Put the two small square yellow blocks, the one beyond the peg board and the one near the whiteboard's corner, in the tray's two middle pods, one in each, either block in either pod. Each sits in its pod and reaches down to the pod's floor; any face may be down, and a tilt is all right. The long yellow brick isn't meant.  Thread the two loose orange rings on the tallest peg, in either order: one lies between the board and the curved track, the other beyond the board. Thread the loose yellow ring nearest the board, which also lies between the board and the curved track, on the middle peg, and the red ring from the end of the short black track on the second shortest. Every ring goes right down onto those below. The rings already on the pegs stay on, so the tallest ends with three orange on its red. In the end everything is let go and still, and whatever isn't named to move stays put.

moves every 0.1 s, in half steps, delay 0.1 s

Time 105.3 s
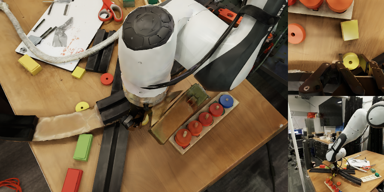C563 R500649307500600500430500428036e567511372

R500502500502500499465
R500502500502500499465
R504502492
R508500485
R508482485
R506464487
R503424491
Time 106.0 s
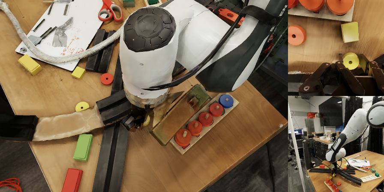C563 R501648306500600500431500428036e568510373

R501390496501500502490
R513372500501488502490
R525368507503474503490
R552402512503452503490
R574438520503434503490
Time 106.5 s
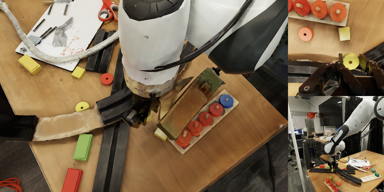C563 R504628303501600499439499421036e572503379

R596474524503416503490
R609492524503402503490
R614498522501394504490
R613496518497390505490
R607494518497394505490
